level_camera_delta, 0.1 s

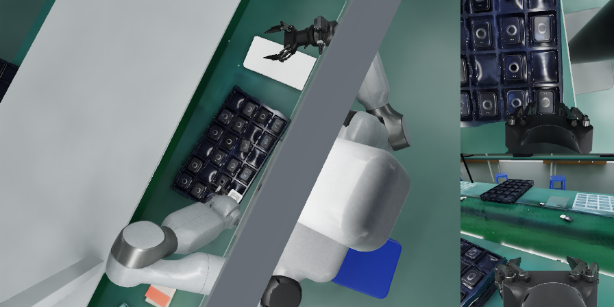R 122 1278 470, -82 58 4, 7 3 100, 89. L -20 1390 -100, 0 100 0, 82 0 -57, 39. Camera 1480, 0 100 7, 100 0 0

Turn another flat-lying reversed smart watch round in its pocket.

L500491500500500500491
